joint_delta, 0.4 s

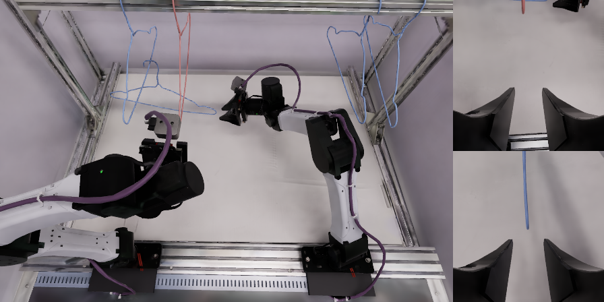R joints 23 132 86 24 -55 -20, 473 34 94, 17 96 -21, 98 -18 2, 40. L joints -78 64 78 -77 -57 -58, 168 141 304, 87 -5 -50, -7 -100 -2, 35. Camera -115 14 853, 49 1 -87, 2 -100 0

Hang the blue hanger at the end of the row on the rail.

R501505507490494496501 L500500500500500500501
